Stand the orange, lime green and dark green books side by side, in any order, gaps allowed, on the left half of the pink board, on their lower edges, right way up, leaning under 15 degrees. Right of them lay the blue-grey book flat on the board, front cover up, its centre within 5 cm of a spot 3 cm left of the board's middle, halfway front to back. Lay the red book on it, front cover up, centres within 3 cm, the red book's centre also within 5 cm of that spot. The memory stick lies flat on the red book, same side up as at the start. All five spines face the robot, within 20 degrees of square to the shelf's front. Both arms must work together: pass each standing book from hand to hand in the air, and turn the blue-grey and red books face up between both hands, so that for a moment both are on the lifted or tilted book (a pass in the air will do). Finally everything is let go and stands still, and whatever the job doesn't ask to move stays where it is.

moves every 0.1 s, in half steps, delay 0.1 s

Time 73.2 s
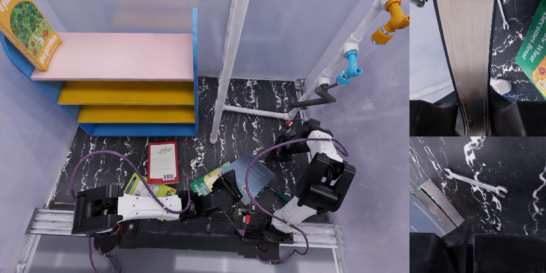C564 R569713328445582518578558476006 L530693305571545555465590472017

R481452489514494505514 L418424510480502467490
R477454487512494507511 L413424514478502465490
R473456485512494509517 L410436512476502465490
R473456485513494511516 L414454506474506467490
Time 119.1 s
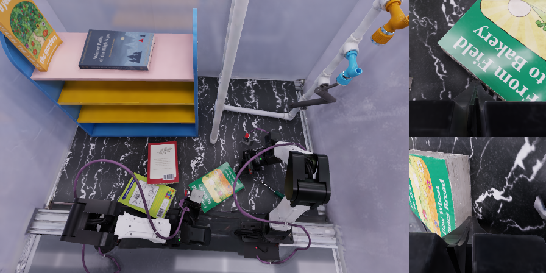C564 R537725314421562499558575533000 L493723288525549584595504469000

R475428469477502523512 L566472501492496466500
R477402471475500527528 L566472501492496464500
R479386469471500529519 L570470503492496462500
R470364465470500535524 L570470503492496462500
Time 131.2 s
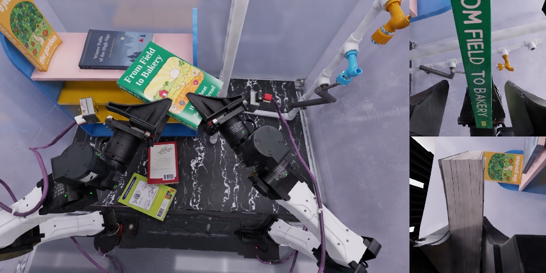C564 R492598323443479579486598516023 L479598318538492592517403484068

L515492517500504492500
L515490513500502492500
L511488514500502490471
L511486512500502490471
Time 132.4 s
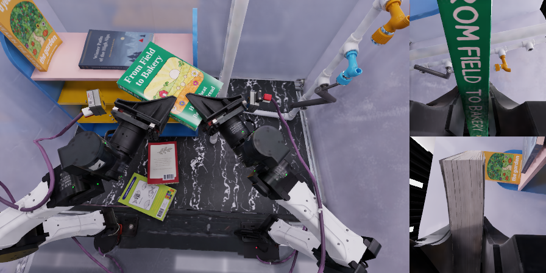C564 R492598323443480579487598515023 L482597321539491592514402485023

R502496500 L502500504
R502496500
hold
hold
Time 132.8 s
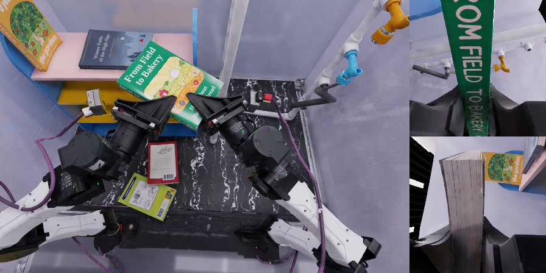C564 R492598324443479579486598516023 L482597321539491592514402484023

hold
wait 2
R498502498498498500532 L500500500
R498504498498498498532 L500498500
R505508488498498498540 L496488498502500496490
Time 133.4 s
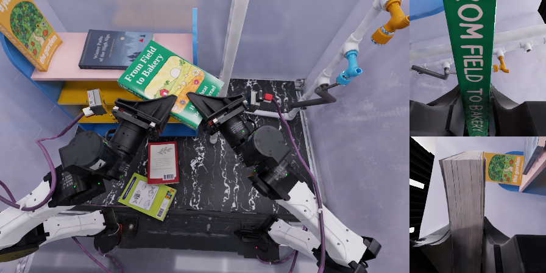C564 R493597323443478579485597516037 L483597322539491592514402485023

R511524481494500494531 L488468491505502488490
R526532461494500494540 L483466489507502488490
R537546444492500490529 L483466489508502490490
R528560457489502488513 L483468489508502490490
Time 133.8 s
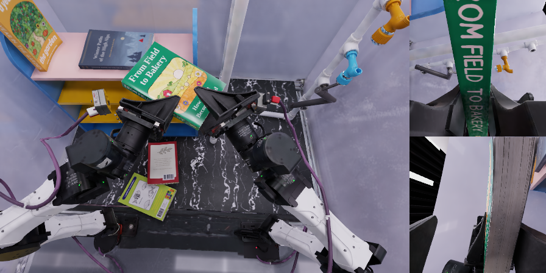C564 R497592318443472578481596520089 L484598322539492592515402486023

R526572465485504485500 L468472496506498502490
R526578467485506483500 L452478500507494516490
R519576479485506483500 L450480502507492518490
R510566494485506483500 L422468502509488528490
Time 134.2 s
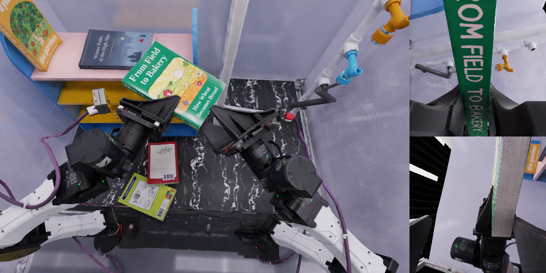C564 R503594307442471576479596520096 L483599323539493592517403486023

R497560516485508483500 L404454496511486531490
R476578535481508477500 L411436488513490519490
R464588544479508473500 L401424483517492519490
R464588542479508473500 L399428477517492525490
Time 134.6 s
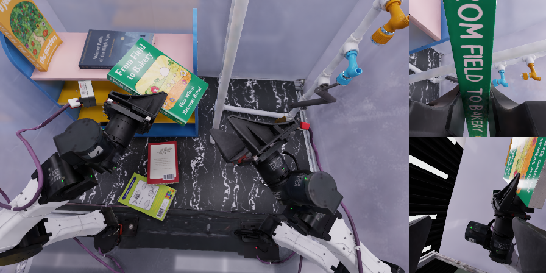C564 R509590302443465575474594524096 L474600327532501595536408488023

R466586540479506475500 L413438476515496519490
R468584536481506475500 L405434472517494523490
R475572529483504477500 L401434471519494527490
R489548515489504482500 L419440472517496521490
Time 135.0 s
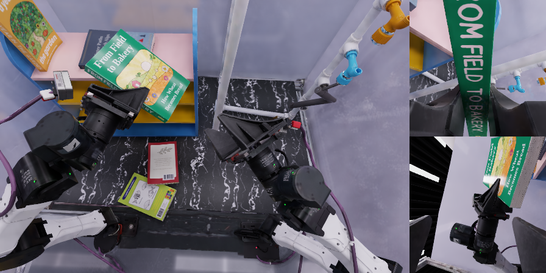C564 R505596306443473578480596519096 L464598328526504596551415489023

R498522504496502490500 L409438472519496523490
R504506498 L407442472519496529490
R502498498 L421446474517498521490
R502496498 L417442470521498525490
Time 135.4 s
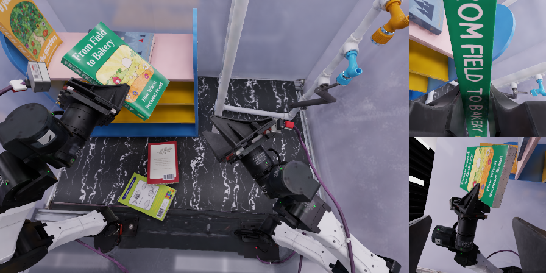C564 R504602308442480579487598515096 L452596329520506598565425491023

R502494498 L416444468521500529490
R502494496 L405450470524498539490
R500496498 L394448467526496543490
R500496498 L402448461528500545490
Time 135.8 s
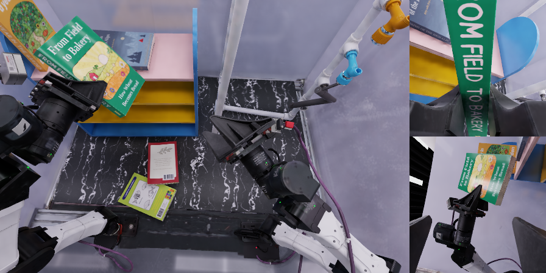C564 R504602308442481579487598515096 L438596331512509599578438496023

R500496498 L412448456530504547490
R500496498 L422450458532506549490
R500496498 L434452461532508553490
R500496500 L443460471533510555490
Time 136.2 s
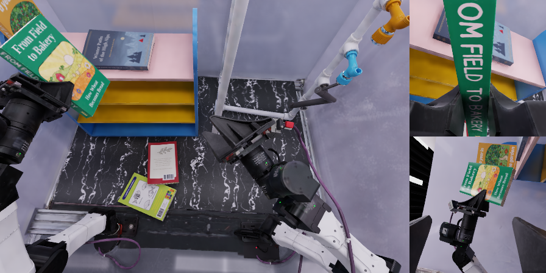C564 R504602308442481579487598515096 L418597330500509600590456504023

L451460484533512557490
R500496500 L477452489534516546490
R502496500 L488446491534516544490
R502496500 L497438486536516542490
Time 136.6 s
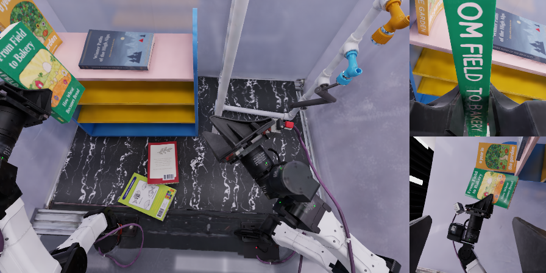C564 R504602308442481579487598515096 L405602330495509599596472508023

L493434480538514542490
L489434478536508540490
L501434480534510534490
L509434482532510533490
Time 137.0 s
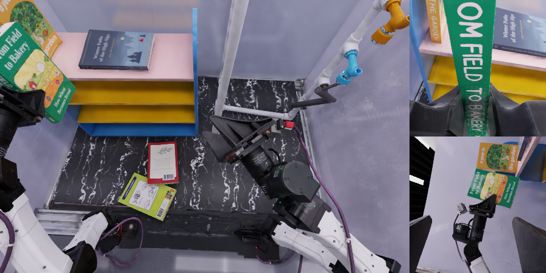C564 R504602307442480579487598515096 L399603330495505600598482506023

L511440481529510531490
L507442480527506529490
L505444478527506529490
L505444480525504529490
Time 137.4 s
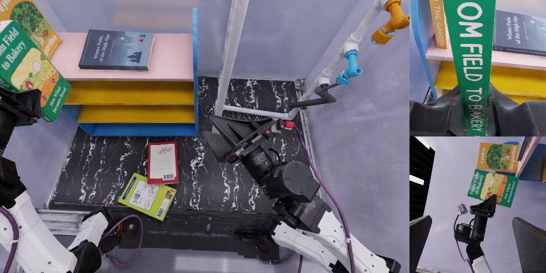C564 R504602307442480579487598515096 L397603331496502600599487504023

L507446480525504529490
L513446481523506527490
L517446481523506523490
L521444479523506521490
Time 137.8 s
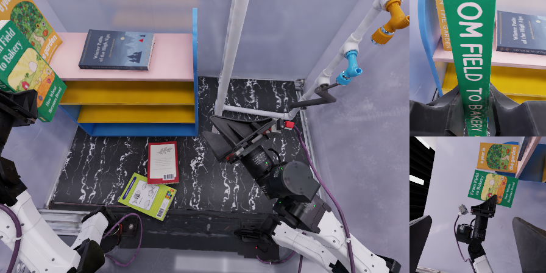C564 R504602307442480579487598515096 L395603331496500600600491504023

L521444479523506519490
L521446479521506519490
L521448479521504519490
L519450481519504517490
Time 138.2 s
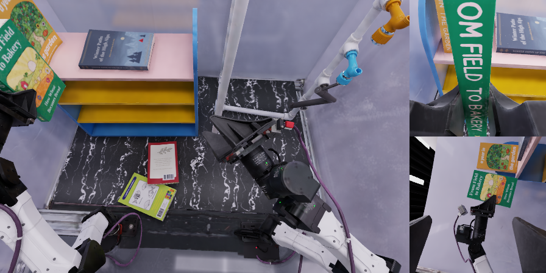C564 R504602307442480579487598515096 L395602330497498600600493503023

L515458487517502513490
L508472496510502510490
L500488504504500504490
L494500506
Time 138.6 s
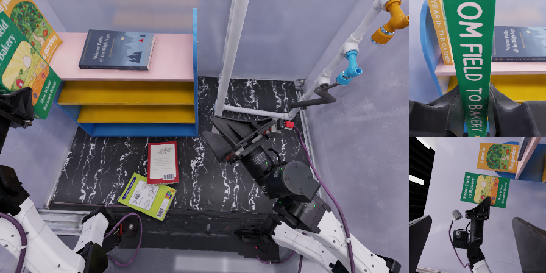C564 R504602307442480579487598515096 L398596327499490599600501501023

L496504504
L496502502
hold
L487496519502494498490
L478490537504488500490
L477488565504488500490
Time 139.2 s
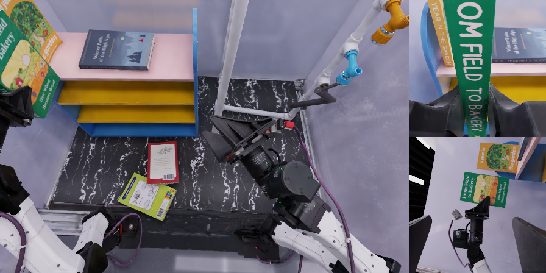C564 R504602307442480579487598515096 L397595328499489599600501501023

L476486583504488502490
L475482565504488502490
L479478563506490502490
L483476563506492502490
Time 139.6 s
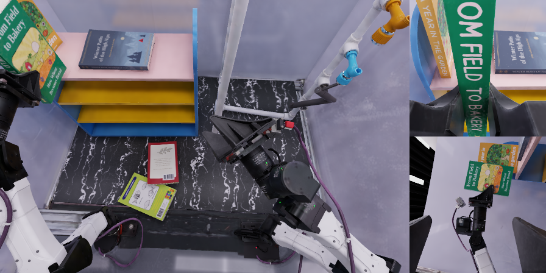C564 R504602307442480579487598515096 L395598342498494600600499502023

L496460540512494505490
L502458552512498505490
L497466560510498506490
L496464550510498504490
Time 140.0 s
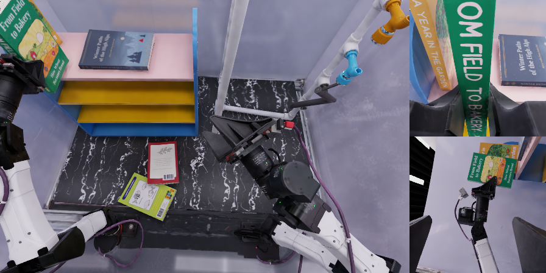C564 R504602307442480579487598515096 L394599352497495600600499503023

L491470555510500504490
L486474551510500504490
L482470551512500505490
L480466551514500505490
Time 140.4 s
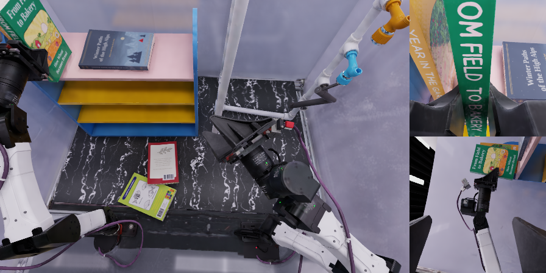C564 R504602307442480579487598515096 L392600363498496600600499502023

L487468531514500505490
L493474520514500505490
L496478510516500505490
L498476504516500505490
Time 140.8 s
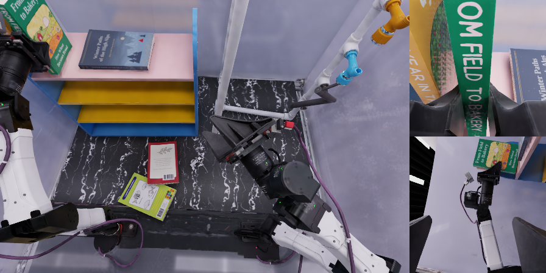C564 R504602307442480579487598515096 L390601370498496600600499502023

L498494504512500503490
L498510502
L500514498
L502506492
